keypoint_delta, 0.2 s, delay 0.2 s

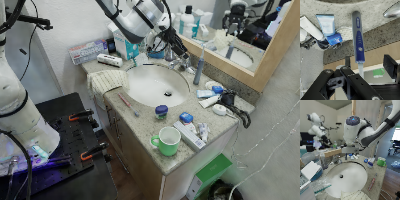R 178 419 756, 72 69 -4, 7 -1 100, 58. Camera 597, 1 70 72, 100 -1 0

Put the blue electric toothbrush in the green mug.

R507498501500498499502499490
